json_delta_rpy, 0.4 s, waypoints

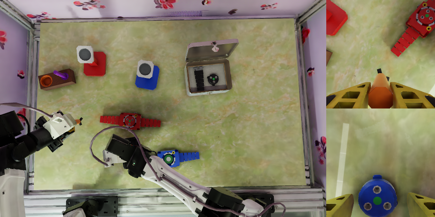R 212 166 24, -6 36 -93, 99 16 0, 54. L 327 334 166, 40 -38 -83, -80 -58 -12, 18. Camera 307 20 862, 9 0 -100, -2 -100 0

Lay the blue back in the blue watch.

{"right": {"position": {"x": -2.6, "y": -2.2, "z": -6.7}, "rotation": {"roll": -0.9, "pitch": 0.7, "yaw": 0.5}}, "left": {"rotation": {"roll": 0.0, "pitch": -0.1, "yaw": 0.0}, "grip": 0.03}}
